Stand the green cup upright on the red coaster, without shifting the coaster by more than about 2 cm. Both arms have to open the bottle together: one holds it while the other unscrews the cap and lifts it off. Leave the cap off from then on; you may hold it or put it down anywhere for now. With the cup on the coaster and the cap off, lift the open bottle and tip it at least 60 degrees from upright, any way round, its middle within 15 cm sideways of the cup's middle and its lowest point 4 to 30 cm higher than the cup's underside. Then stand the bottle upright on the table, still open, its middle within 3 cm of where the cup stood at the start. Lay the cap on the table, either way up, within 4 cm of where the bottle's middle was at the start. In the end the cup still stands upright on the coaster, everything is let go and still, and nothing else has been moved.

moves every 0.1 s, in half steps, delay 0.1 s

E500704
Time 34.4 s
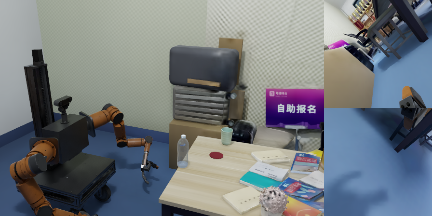C520 R409843584573567489522493597150e307816623 L482872829593537496493506400151e398820876 E500517

E500704
E500656
E500586
E500522
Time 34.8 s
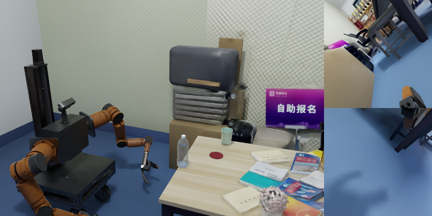C520 R409843584573567489522492597150e307816623 L482872829593537496493506400151e398820876 E500545

hold
hold
R500486500e500486500 L500486500e500486500
R500472500e500472500 L500472500e500472500
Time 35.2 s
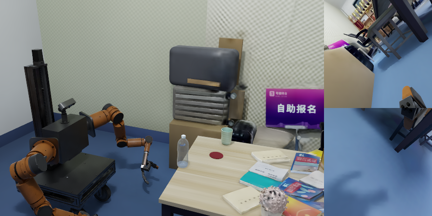C520 R409842584573567489522493597150e307815623 L482871829593537496493506400151e398819876 E500549

R500464500e499468498 L500464500e500468500
R500466500e500468500 L500466500e500468500
R500466500e500466500 L500466500e500466500
R500466500e500466500 L500466500e500466500
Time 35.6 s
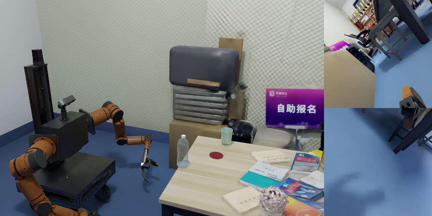C520 R409835584573567489522492597150e307809623 L482864829593537496493506400151e398812876 E500549

R500464500e500464500 L500466500e500464500
R500466500e500464500 L500466500e500464500
R500466500e500466500 L500464500e500466500
R500464500e500466500 L500464500e500466500
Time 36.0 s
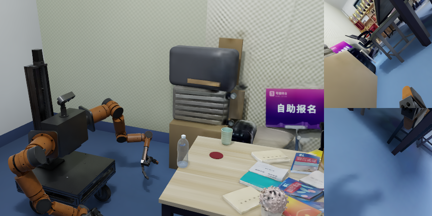C520 R409828584573567489522493597150e307801623 L482857829593537496493506400151e398805876 E500549

R500464500e500464500 L500466500e500464500
R500466500e500464500 L500466500e500464500
R500466500e500466500 L500464500e500466500
R500464500e500466500 L500464500e500466500
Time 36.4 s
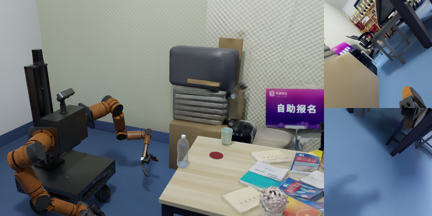C520 R409821584573567489522493597150e307794623 L482850829593537496493506400151e398798876 E500549

R500464500e500464500 L500466500e500464500
R500466500e500464500 L500466500e500464500
R500466500e500466500 L500466500e500466500
R500466500e500466500 L500466500e500466500
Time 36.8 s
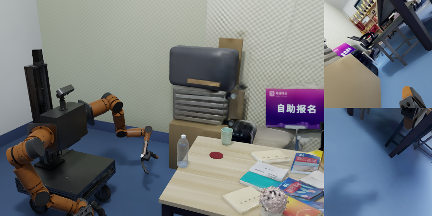C520 R409814584573567489522493597150e307787623 L482843829593537496493506400151e398791876 E500549

R500464500e500464500 L500464500e500464500
R500464500e500464500 L500464500e500464500
R500466500e500466500 L500466500e500466500
R500466500e500466500 L500466500e500466500
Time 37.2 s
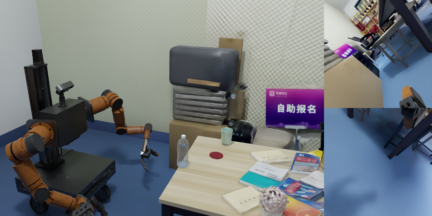C520 R409807584573567489522493597150e307780623 L482836829593537496493506400151e398784876 E500549

R500464500e500464500 L500464500e500464500
R500464500e500464500 L500464500e500464500
R500466500e500466500 L500466500e500466500
R500466500e500466500 L500466500e500466500
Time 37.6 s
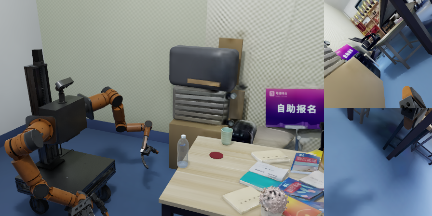C520 R409800584573567489522493597150e307773623 L482829829593537496493506400151e398777876 E500549

R500464500e500466500 L500464500e500464500
R500464500e500464500 L500464500e500464500
R500466500e500464500 L500466500e500464500
R500466500e500466500 L500466500e500466500
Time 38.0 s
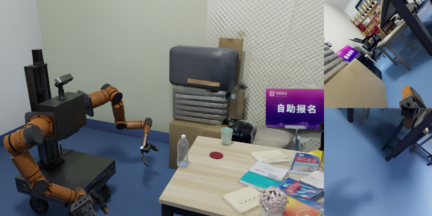C520 R409793584573567489522493597150e307767623 L482822829593537496493506400151e398770876 E500549

R500464500e500466500 L500464500e500466500
R500464500e500466500 L500464500e500466500
R500466500e500464500 L500466500e500464500
R500466500e500464500 L500466500e500464500
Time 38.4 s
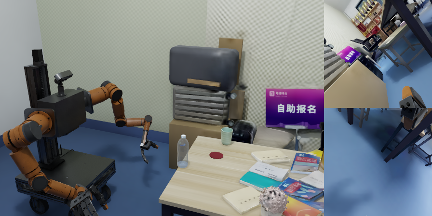C520 R409786584573567489522492597150e307760623 L482815829593537496493506400151e398764876 E500549

R500464500e500466500 L500464500e500466500
R500466500e500466500 L500464500e500466500
R500466500e500464500 L500466500e500464500
R500464500e500464500 L500466500e500464500
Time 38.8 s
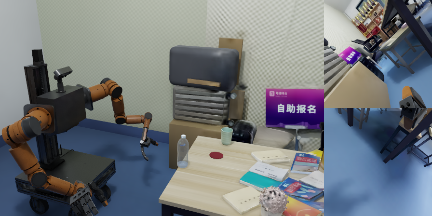C520 R409779584573567489522492597150e307753623 L482808829593537496493506400151e398757876 E500549

R500464500e500466500 L500464500e500466500
R500466500e500466500 L500464500e500466500
R500466500e500464500 L500466500e500466500
R500464500e500464500 L500466500e500464500
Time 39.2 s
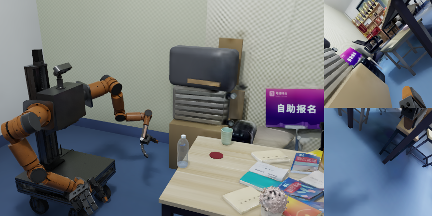C520 R409772584573567489522492597150e307746623 L482801829593537496493506400151e398750876 E500549

R500464500e500464500 L500464500e500464500
R500466500e500466500 L500464500e500466500
R500466500e500466500 L500466500e500466500
R500466500e500466500 L500466500e500466500
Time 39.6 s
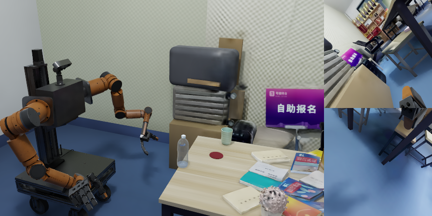C520 R409765584573567489522492597150e307739623 L482794829593537496493506400151e398743876 E500549

R500464500e500464500 L500464500e500464500
R500464500e500464500 L500466500e500464500
R500466500e500466500 L500466500e500466500
R500466500e500466500 L500464500e500466500
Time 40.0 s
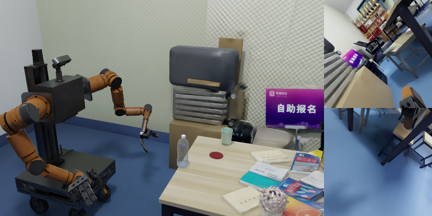C520 R409758584573567489522492597150e307731623 L482787829593537496493506400151e398735876 E500549

R500464500e500464500 L500464500e500464500
R500464500e500464500 L500466500e500464500
R500466500e500466500 L500466500e500466500
R500466500e500466500 L500464500e500466500
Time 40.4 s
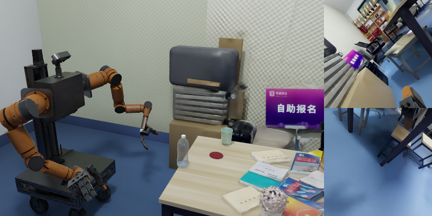C520 R409751584573567489522492597150e307724623 L482780829593537496493506400151e398728876 E500549

R500464500e500464500 L500464500e500464500
R500464500e500464500 L500466500e500464500
R500466500e500466500 L500466500e500466500
R500478500e500478500 L500478500e500478500
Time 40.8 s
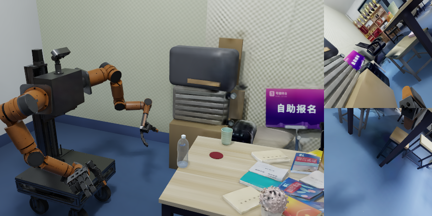C520 R409744584573567489522492597150e307719623 L482773829593537496493506400151e398723876 E500549

R500490500e500492500 L500490500e500492500
Re501496502 Le500496500
Re501496502 Le500496500
Re501496502 Le500496500
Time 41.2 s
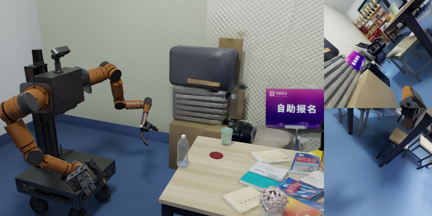C520 R409743584573567489522493597150e307716623 L482772829593537496493506400151e398720876 E500549

Re501496502 Le500496500
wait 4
R500486500e500484500 L500486500e500486500
R500472500e500470500 L500472500e500472500
R500464500e500464500 L500466500e500464500
R500464500e500464500 L500466500e500464500
R500466500e500466500 L500464500e500466500
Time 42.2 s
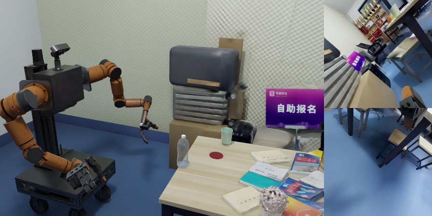C520 R409737584573567489522492597150e307711623 L482766829593537496493506400151e398715876 E500549

R500466500e500466500 L500464500e500466500
R500464500e500466500 L500466500e500466500
R500464500e500464500 L500466500e500464500
R500466500e500464500 L500464500e500464500
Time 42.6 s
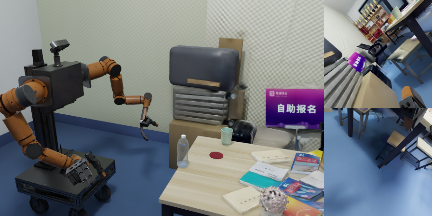C520 R409730584573567489522492597150e307704623 L482759829593537496493506400151e398708876 E500549

R500466500e500466500 L500464500e500466500
R500464500e500466500 L500466500e500466500
R500464500e500464500 L500466500e500464500
R500476500e500474500 L500476500e500474500
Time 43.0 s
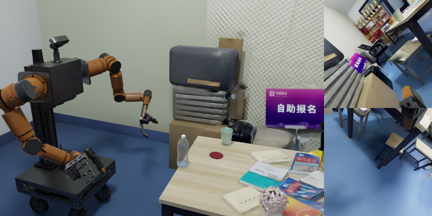C520 R409723584573567489522492597150e307698623 L482752829593537496493506400151e398702876 E500549

R500490500e500490500 L500488500e500490500
Re501496502 Le500496500
Re501496502 Le500496500
Re501496502 Le500496500
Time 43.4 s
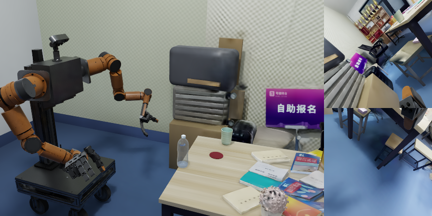C520 R409722584573567489522493597150e308696623 L482751829593537496493506400151e399700876 E500549

Re501496502 Le499496498
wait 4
R510492509503500503500 L499504475507510497500
R522488517506500504500 L498508449513520495500
R526484524508500503493 L498504439516526492500
R528482528508500505493 L499504436519528488500
R532480533511498506495 L501504437522530485500
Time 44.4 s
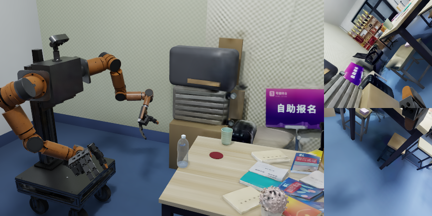C520 R414719589570571492522488597142e311695625 L481753817593533483476520405151e403698873 E500549

R533478536511498506500 L501500437523532482500
R534474543511496506495 L503496441526534479500
R536474548512494508500e532488505 L507496446527536477500
R535472553512492508494e535486502 L513492450528538472495
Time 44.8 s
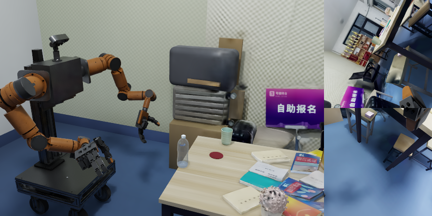C520 R422714599564577502520480596130e317693628 L482753803590522461456547424149e411695868 E500549

R536468559511490511495 L517486455528538468495
R535468564511488511494 L523480459531538464500
R535464568511486511494 L527476464532538462500
R531462574510484513493 L533468468529540459500
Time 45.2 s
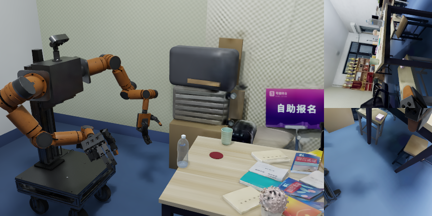C520 R428708612556582513514475596121e323691630 L486750795581511442454573449146e418692866 E500549

R529460579509480512494 L539462472530540456500
R523458581507478512494e535480501 L542454475531538454500
R520456585505478513494e540474499 L544446474530540450500
R518450585502474512493 L543440477528540451500
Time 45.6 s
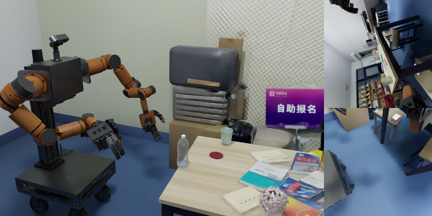C520 R433700630543587525502471596108e329688633 L496740789561501421475595482146e424687866 E500549

R513450587501472513494 L541438480528540451500
R506448588500470511493 L539434478528540451495
R502448587498470511494e536472503 L533430481528538451495
R497450585495470510494e540468499 L528430483526538451500
